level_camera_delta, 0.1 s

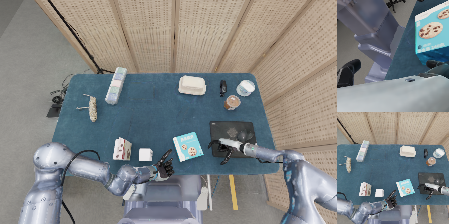R 255 759 41, -70 38 -60, -36 53 77, 100, tips -1 71 139, -8 158 142, -18 87 88, -34 86 78, -50 86 70. L 18 737 37, 58 22 79, 11 93 -34, 94, tips -8 75 135, 0 155 141, 15 84 91, 30 86 77, 46 87 67. Camera 856, 0 93 36, 100 0 0

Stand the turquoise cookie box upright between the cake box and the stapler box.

R500500500500500500500 L500501498500501500505t500501500i500500500
